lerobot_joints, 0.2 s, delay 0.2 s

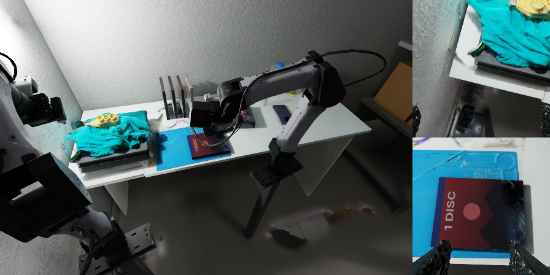R joints 67 80 63 -65 39 78, 194 -119 163, 61 -15 -77, -24 -97 0, 47. L joints 12 77 99 -84 6 10, 275 357 314, 48 1 -88, 1 -100 -1, 94. Camera -275 158 669, 62 -33 -72, -47 -88 0
{"right_j1.pos": 67.1, "right_j2.pos": 79.8, "right_j3.pos": 62.8, "right_j4.pos": -65.2, "right_j5.pos": 38.7, "right_j6.pos": 77.6, "right_grip.pos": 50, "left_j1.pos": 12.4, "left_j2.pos": 76.6, "left_j3.pos": 99.4, "left_j4.pos": -84.2, "left_j5.pos": 5.7, "left_j6.pos": 10.4, "left_grip.pos": 100}

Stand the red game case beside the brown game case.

{"right_j1.pos": 56.1, "right_j2.pos": 81.3, "right_j3.pos": 60.6, "right_j4.pos": -56.2, "right_j5.pos": 31.4, "right_j6.pos": 65.6, "right_grip.pos": 51, "left_j1.pos": 12.4, "left_j2.pos": 76.6, "left_j3.pos": 99.4, "left_j4.pos": -84.2, "left_j5.pos": 5.7, "left_j6.pos": 10.4, "left_grip.pos": 100}
